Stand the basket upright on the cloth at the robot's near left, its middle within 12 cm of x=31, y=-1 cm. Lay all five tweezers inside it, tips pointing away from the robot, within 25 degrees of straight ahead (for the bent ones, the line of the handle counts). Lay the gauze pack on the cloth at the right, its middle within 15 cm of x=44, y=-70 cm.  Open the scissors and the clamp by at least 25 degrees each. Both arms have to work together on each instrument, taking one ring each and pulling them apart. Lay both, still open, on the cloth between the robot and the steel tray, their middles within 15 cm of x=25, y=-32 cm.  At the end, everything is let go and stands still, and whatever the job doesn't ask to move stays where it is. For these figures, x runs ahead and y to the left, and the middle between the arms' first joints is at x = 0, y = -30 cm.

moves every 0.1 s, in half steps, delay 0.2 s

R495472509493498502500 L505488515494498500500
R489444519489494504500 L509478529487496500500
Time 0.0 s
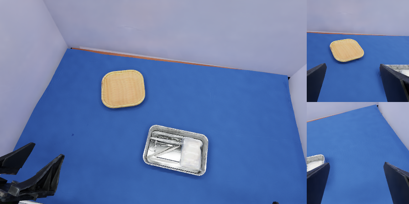C563 R584616243535510593592513464087 L438605277531492595594484469086

R484418525485492505500 L515466541482496500500
R480460530485490508500 L515452547483494498500
R475518529487490510500 L513446546487492497500
R472566523484488510500 L515448541490492497500
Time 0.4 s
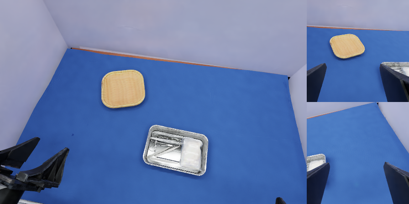C563 R583608247533519592593511464087 L441603284530505595594483471086

R467560529481488510500 L517462551489490498500
R471538533479494509500 L524476561487490500500
R470522538479496509500 L528500566487490500495
R467520538479498506500 L532512567492488501495
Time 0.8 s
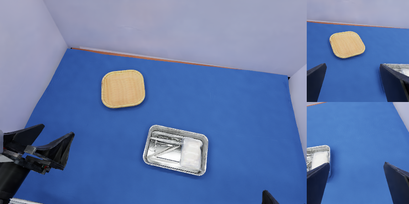C563 R577617252524531592595511471087 L445603292526516595596483476086

R473512532484502507500 L532510564497488497493
R474504528488504505500 L535504564501488496500
R477504527489506507500 L532508567501488496494
R475506529488506505500 L535512570501488496500
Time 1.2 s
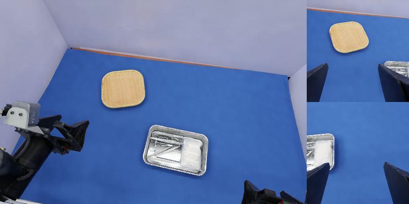C563 R571622259520544587596508473087 L450611302522527594597485481078

R474508530488504505500 L537512571501488496494
R474506530488504505500 L538510569501488496500
R471506531488502505500 L538504569504488495494
R468504531488502505500 L538496572504488495500
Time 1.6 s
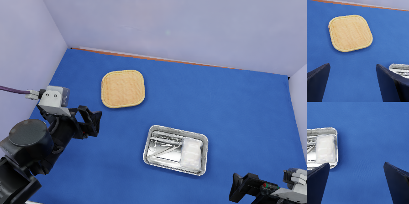C563 R567627263520553582596506473087 L455621311518537591598487486072

R467504532486500507500 L541490575505488494494
R464506533486500507500 L541488578505488494500
R463508531485500508495 L544492577505488494495
R461510530485498508495 L544496577504488495500
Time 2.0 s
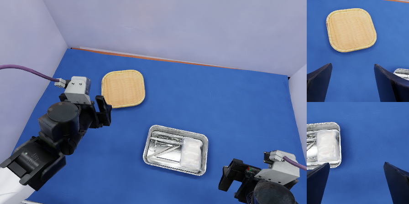C563 R562632270520563575596503472086 L461630322512545589599490491065

R458506530487496510500 L546498576503488497494
R458508530485496508500 L546500576503488497500
R456510530484496507500 L546500576503488497494
R456512530482496508500 L544504575500488497500
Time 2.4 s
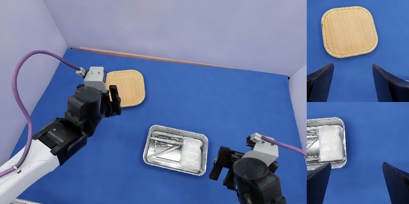C563 R558635274518570569596502473082 L466637331508550586600492495059

R457512529482496508500 L543506576500488497495
R458512527482496508500 L542510573498488499500
R458512527482496508500 L541518569496488502494
R457512529481496507500 L538524567493488505500
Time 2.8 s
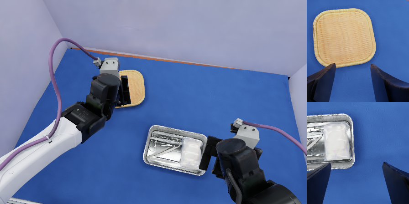C563 R552639280516578561597501474082 L473642342505553584600492499054

R457514526481496507500 L538526567490488505494
R457514526479496506500 L538528564490488505500
R456514523479496506500 L537528561490488505495
R456514523479496506500 L536530560489488507500
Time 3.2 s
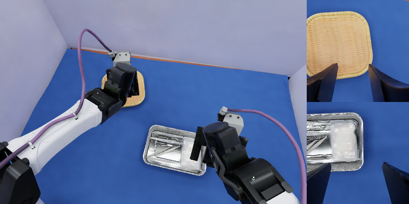C563 R547644286513584553597500476082 L479650353500559581600495503047

R467506511485496505500 L523516538493490505500
R474508506486496504495 L520514533493492505500
R476508503486496504495 L515512526493492508500
R475506508488498505500 L521506537496492505500
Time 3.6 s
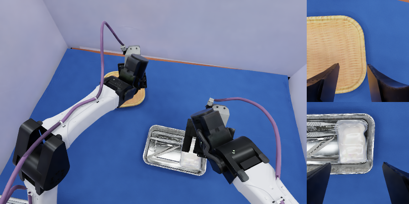C563 R542648290511589545597499478081 L483657361497564577600497507045

R480504504489498504500 L515504526498492506500
R487506497493498502500 L505514510496492505495
R491502495 L502510504499494504495
R493502496 L503502508503494503500
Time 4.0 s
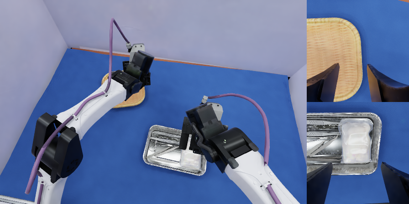C563 R540650292509591540598499479078 L486661365494567574600499509042

R493506496 L505500512503494503500
R491510498 L507498514504494501500
R491514498 L507496514506496502500
R491516495 L507498511506496502500
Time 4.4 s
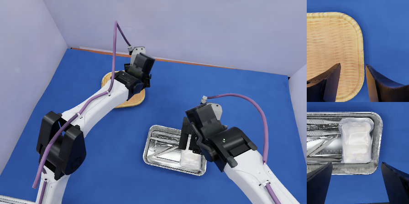C563 R539651292509591541598500479078 L487665366493568573600500509040

R492518493 L505496512506496502500
R492514493 L505492512506496502500
R492510493 L505484512507496501500
R492506493 L507476511508496499500
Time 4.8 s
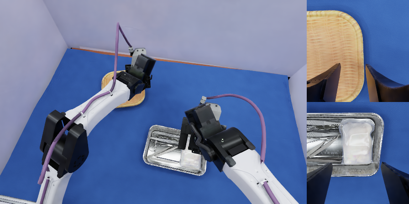C563 R539652292509591540598499479078 L487668366493569572600501509040

R492506493 L505474510508496499500
R495504493 L505474510508496499500
R497504495 L505474510508496499500
L505474510508496499500
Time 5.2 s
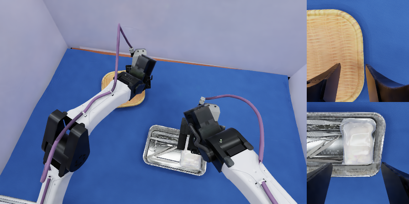C563 R538653292509591540598500479078 L487668367492569572600501510040

L505482507506498500500
L503490503
hold
hold
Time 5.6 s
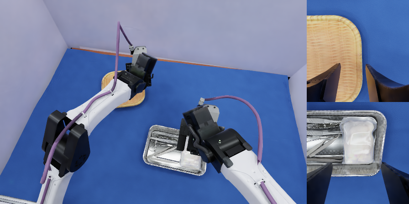C563 R538653291509591540598500479078 L487665368491566574599500511040

hold
R503526497 L506510502507498501500
R504554495 L512520505514496502500
R505574494 L515536505516496503500
R503572500 L514556502514496502500
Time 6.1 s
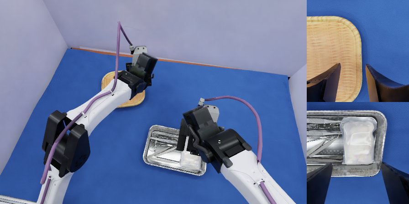C563 R539656290509592539598499479078 L488664369491564576599500512040

R497558513507500504500 L507554504510498501500
R496552517509500505500 L499552507507498501500
R494530519507502504500 L495544506
R496526517507502504500 L495540503
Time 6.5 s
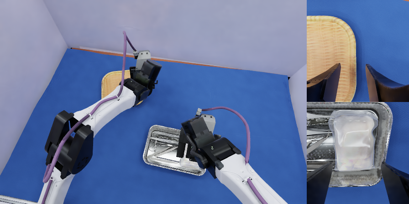C563 R540668288510592537598498479078 L490670369490560580599500513040

R496524517506502502500 L493540499
R500528513506500502500 L493544496
R501522508 L490544494
R501518508 L492544493495500503500
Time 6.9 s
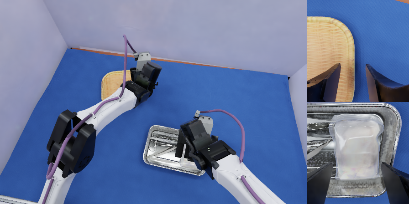C563 R539673289509592539598499479078 L491672370490558581599499513040

R501512511 L491542492495500503500
R501516508 L492540493
R503520505 L492540493
R503520505 L491542492
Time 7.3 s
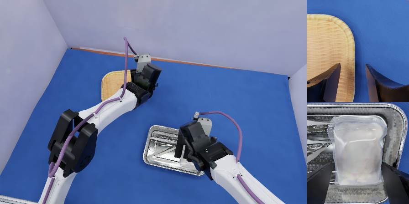C563 R539676289508591540598500479078 L491673370490558581599499513040

R502516507 L491542492
R502510507 L491540492
R502504507 L491536492
R503502505 L491534492
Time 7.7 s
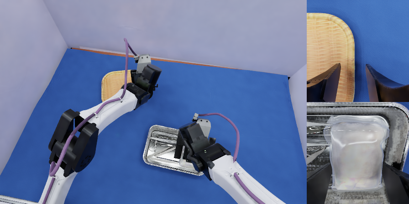C563 R539678289508591539598500479078 L491674370490558581599499513040

R503500505 L491532492
R505500504 L491532492
R503500503 L491528492
R503500503 L493520496
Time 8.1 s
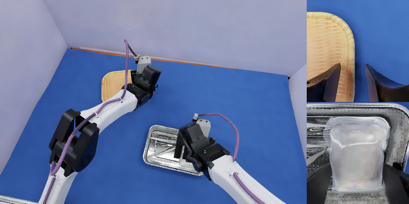C563 R539678290508591540598500479078 L490676369490559580599499513040

R503502503 L496508499
L497498503
L497496503
hold
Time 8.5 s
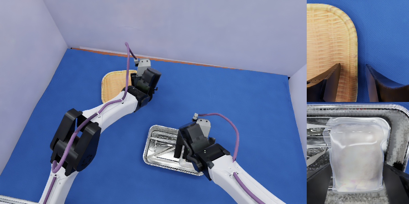C563 R538678290508591540598501479078 L490679368489560580599501513040

hold
hold
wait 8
R501498498500502500460 L503498500500500500460
R501498498500502500460 L503498500500500500460
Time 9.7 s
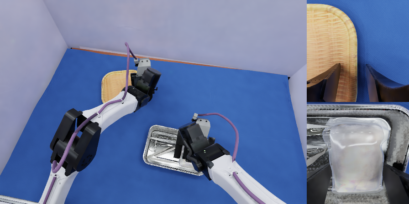C563 R539678290508591540598500480073 L490679368489560580599501514034

R501498498500502500460 L503498500500502500473
R501498498500502500460 L503500500500500497476
R500498500500502500460 L503502500500500497476
R501498498500502500460 L504500498500500497476
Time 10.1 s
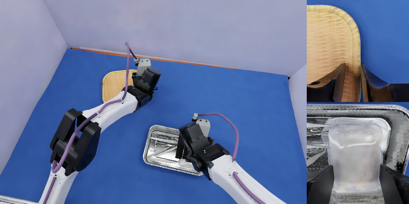C563 R539678290508591540598500480066 L489679369488559580599502513024

R500480500 L503488500
R500460500 L501474498
R500440500 L501460498
R499418504 L501448498
R499392510 L501420498
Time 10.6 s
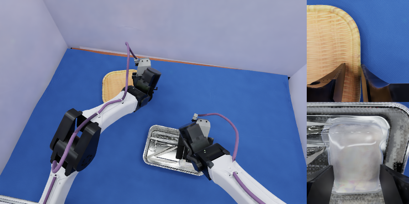C563 R539678289509592538598499480066 L489679369488559580599502513024

R499376510506500502490 L500394500501500498478
R524392512 L495374488503500497480
R546416511 L488358477505502497482
R550448503 L485372477508502497488
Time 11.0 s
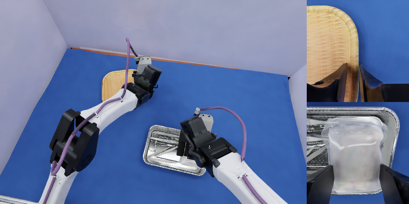C563 R539664291508591540598500479066 L490674368489562578599503512013

R557470507 L476392461511504499488
R559478517503492500490 L467420443510506501488
R570480526506490502490 L460456426507510504490
R579482531507490501490 L466462429511512502490
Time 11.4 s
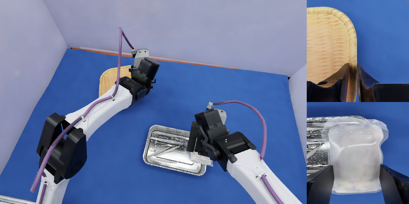C563 R550662292511593536597498476066 L486664359492565576599501510013

R579484534509488502490 L475456437517514499490
R573486531509486502490 L481448439521514497490
R574488534509486502490 L486444443522516495490
R574492534507486501490 L486444443524516497490
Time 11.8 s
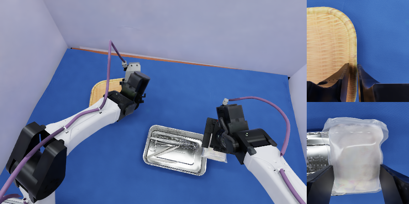C563 R565662296510592537597499475066 L479667345495567574600502505013

R574494537507486501490 L484448442523516498490
R574496543507486501490 L481452442521516497490
R575494548507486501490 L483456440520516498490
R578488554510486501490 L480458441520516498490
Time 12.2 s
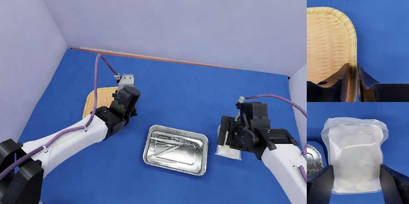C563 R578664298510593535597499476066 L475667332501566575600500499013

R578488554511486499490 L481460439518516500490
R579488552511486499490 L480464438518516500490
R578494551510486498490 L478472439518516500490
R576498552508486499490 L477482438518516500490
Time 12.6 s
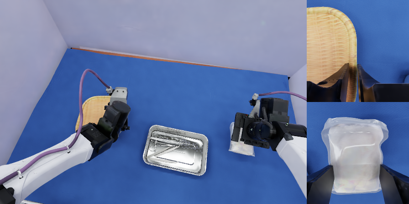C563 R590665301509593536597499477066 L470666321506565575600499493013

R560512546508486499490 L482508450516514500490
R543520539510488501490 L490522468516512500490
R524518531510488501490 L499520489516508500490
R511520530511490499490 L506516505516506500490
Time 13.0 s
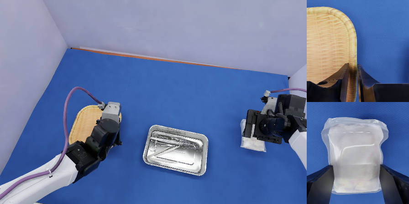C563 R601669305508593536598499479066 L465671308511565575599499487013

R506524526508490499490 L511510515517504499490
R503532521508492499490 L510518513513504500490
R500528516504494501490 L505518510511502502490
R498524511504494501490 L505514507509502502490
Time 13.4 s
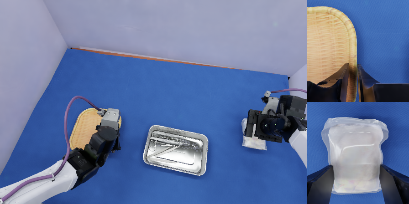C563 R603672307508592538598499481066 L466674309513562577599499485013

R501518514506496500490 L503510505507500501490
R500518513507496501490 L503508505506500502490
R498520511504496501490 L502510504506500502490
R498522511504496501490 L502510504
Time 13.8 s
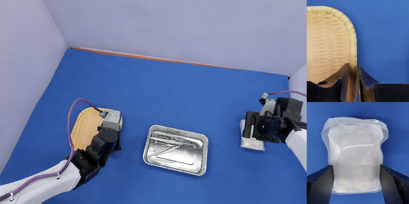C563 R603675307508592538598499481066 L466676309513561578599499484013

R500522513504496501490 L502512501
R498516511504496501490 L502510501
R499510510504496501490 L500508500
R498504511504496501490 L501508498
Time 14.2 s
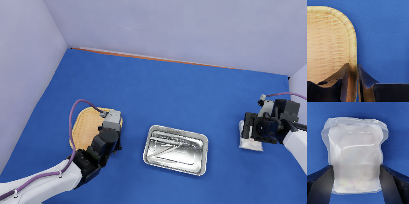C563 R603678307508592538598499481066 L466676310513560579599499485013

R498502509504496501490 L501508498
R498502509504496501490 L501508498
R498504509504496501490 L501508498
R498502506 L501506498
